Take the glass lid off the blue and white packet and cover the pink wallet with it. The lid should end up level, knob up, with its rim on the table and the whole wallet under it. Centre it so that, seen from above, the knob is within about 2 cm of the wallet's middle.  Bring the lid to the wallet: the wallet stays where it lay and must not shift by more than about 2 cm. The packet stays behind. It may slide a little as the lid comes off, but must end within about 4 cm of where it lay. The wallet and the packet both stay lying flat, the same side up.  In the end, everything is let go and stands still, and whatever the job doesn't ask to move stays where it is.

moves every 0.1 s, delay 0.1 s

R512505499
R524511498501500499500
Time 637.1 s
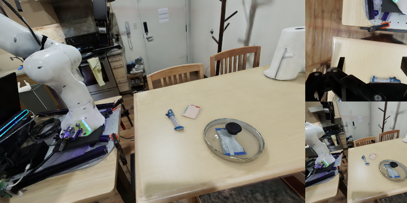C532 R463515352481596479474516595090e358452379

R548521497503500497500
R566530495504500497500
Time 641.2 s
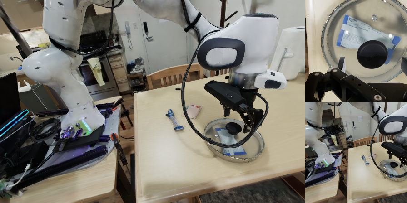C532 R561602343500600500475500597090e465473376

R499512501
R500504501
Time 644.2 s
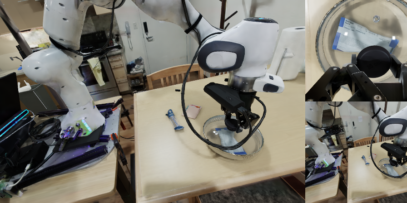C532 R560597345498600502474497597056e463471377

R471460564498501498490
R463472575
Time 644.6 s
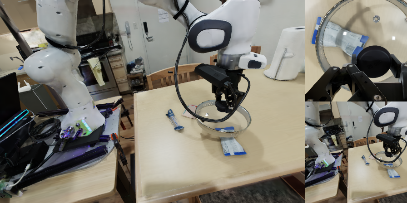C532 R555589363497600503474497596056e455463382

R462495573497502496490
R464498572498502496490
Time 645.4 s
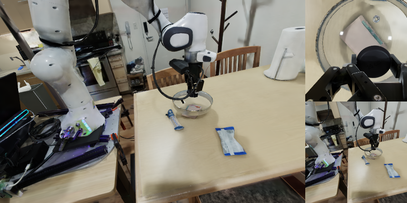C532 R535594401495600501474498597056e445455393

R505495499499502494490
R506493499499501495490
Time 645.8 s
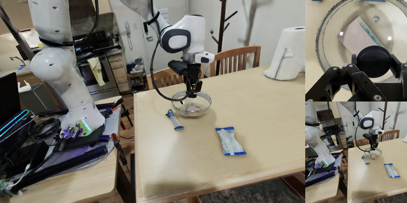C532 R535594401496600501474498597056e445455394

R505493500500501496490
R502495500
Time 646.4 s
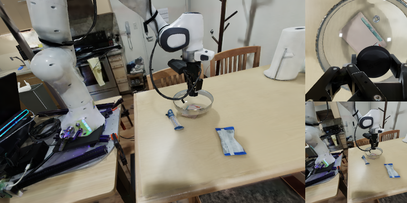C532 R536592401500600500475500597056e443454393

hold
hold
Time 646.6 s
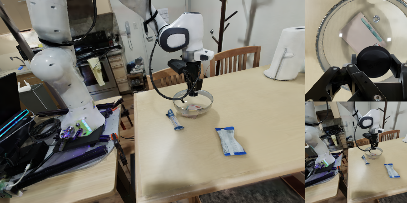C532 R536592401500600500475500597056e443454393

hold
hold
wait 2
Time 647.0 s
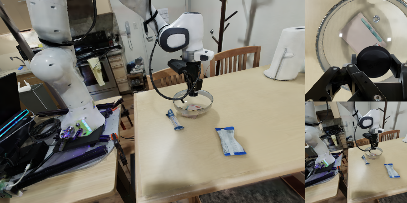C532 R536592401500600500475500597056e444454393

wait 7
R500510498
R500519495
R500529494
R499535495
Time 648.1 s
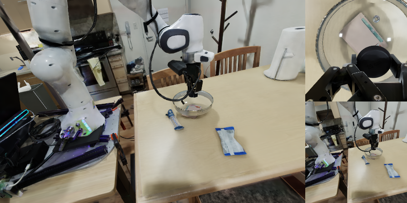C532 R536595400500600500476500597056e445455393

R499534497
R499530499
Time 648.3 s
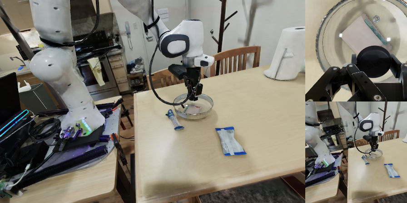C532 R536601399500600499476501597056e448457394

R500521501
R501514502
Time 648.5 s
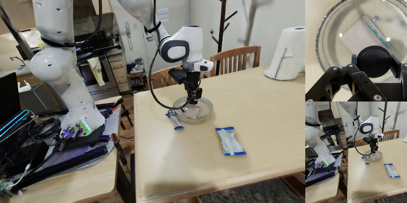C532 R535605399500600499476501597056e450459394

R502507502
R502505502
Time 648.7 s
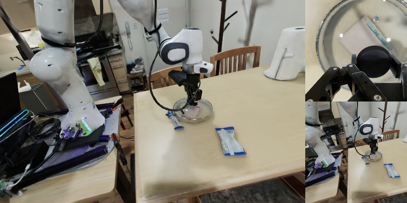C532 R535605399500600499475501597056e451459394

R502505502
R502505502
R502505502
R502505502
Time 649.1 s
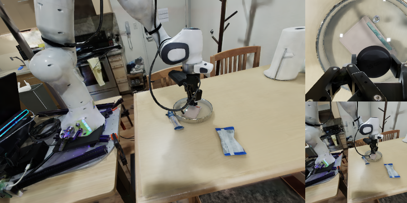C532 R535605399500600499475501597056e451459394

R501505502
R501505501
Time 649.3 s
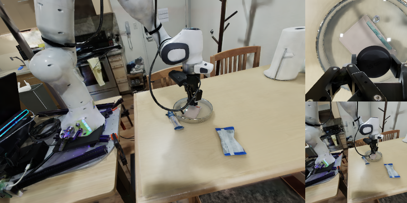C532 R536605399500600500475500597056e451459394

R499505501
R499505501
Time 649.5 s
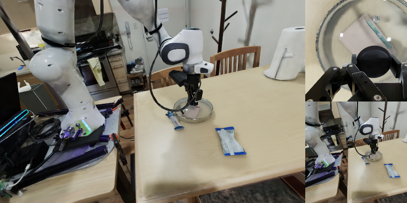C532 R536605399501600500475500597056e451460394

R498505501500500501535
R498505500500500501535
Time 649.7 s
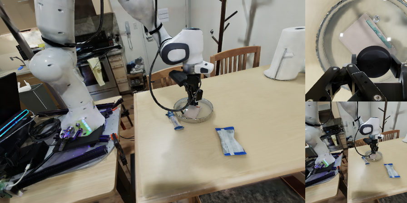C532 R536605399501600500475500597056e451460394

R498505500500500501535
R499503500499500500527
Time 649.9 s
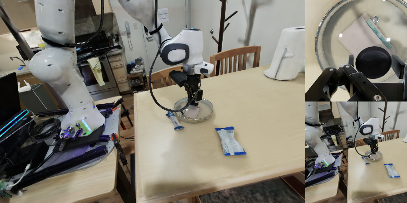C532 R536606400500600501475499597068e451460394

R500500500499500500517
R500497500500500500508
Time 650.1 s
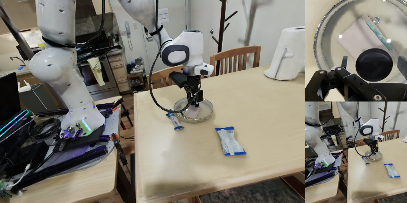C532 R536607399500600501475499597086e452461394

R499496500
R498497500
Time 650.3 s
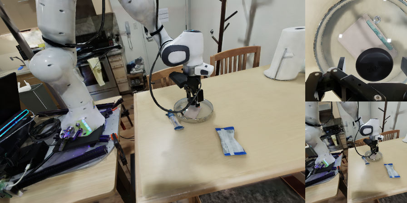C532 R536607400500600501475500597090e452461394

R498497500
R498497500
R498497500
R498497500
R497497500
R497485500
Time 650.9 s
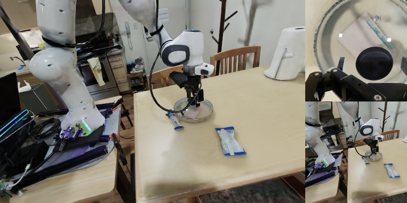C532 R537607400500600501475500597090e452461394

R497474500
R496455499
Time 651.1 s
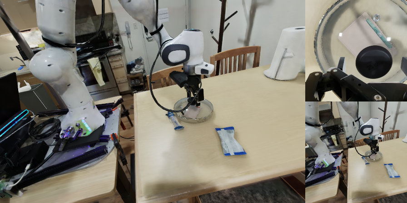C532 R537606400500600501475499597090e451460394

R496441498
R495440496
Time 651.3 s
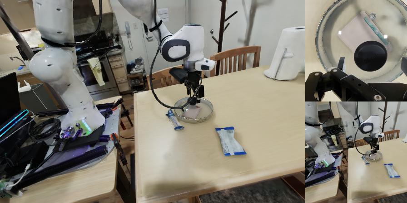C532 R537600401500600502475498597090e448457393

R494444495
R493464494
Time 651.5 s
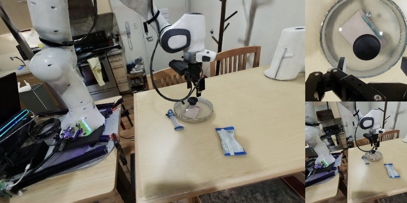C532 R538588401501600503474497597090e442453392

R492483494497502501500
R493497494497502501500
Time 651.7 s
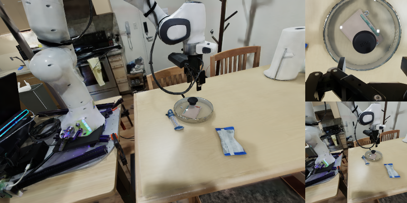C532 R538583401501600503474497596090e439451391

R493504494496502501500
R494505494497501501500
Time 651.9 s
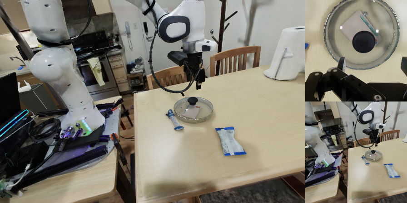C532 R537583401501600503474497597090e439451391

R496504494497501501500
R497503495
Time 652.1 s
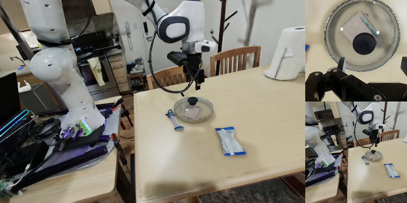C532 R536583400500600502474498597090e438451391

R499502496
hold
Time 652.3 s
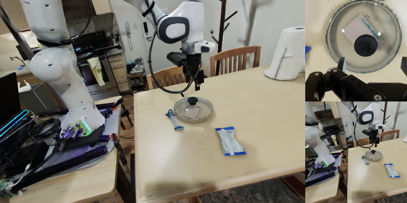C532 R536584400500600501475499597090e438451391

hold
hold
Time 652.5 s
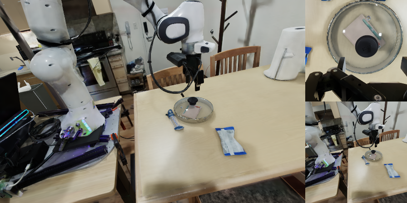C532 R536584399500600500475500597090e438451391

hold
hold
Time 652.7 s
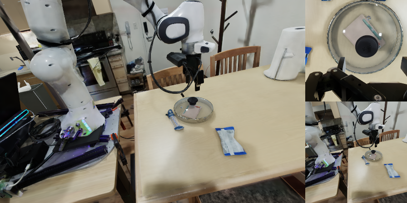C532 R536584399500600500475500597090e438451391

hold
hold
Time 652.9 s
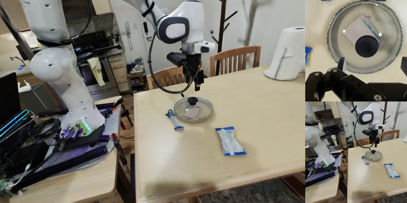C532 R536584399500600500475500597090e438451391

hold
hold
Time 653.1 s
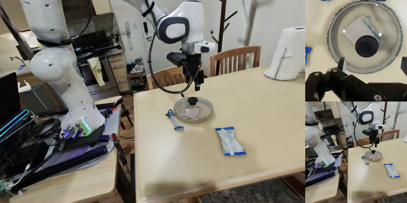C532 R536584399500600500475500597090e438451391

hold
hold
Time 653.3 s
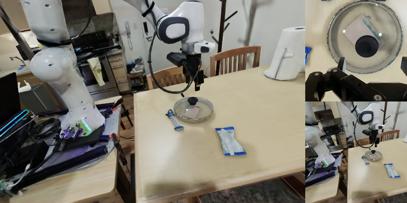C532 R536584399500600500475500597090e438451391

hold
hold
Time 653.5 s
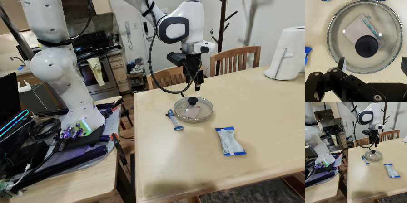C532 R536584399500600500475500597090e438451391

hold
hold
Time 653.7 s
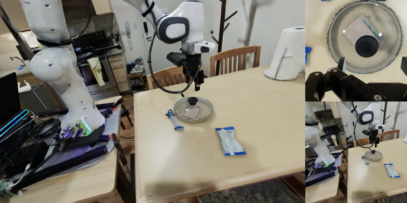C532 R536584399500600500475500597090e438451391

done
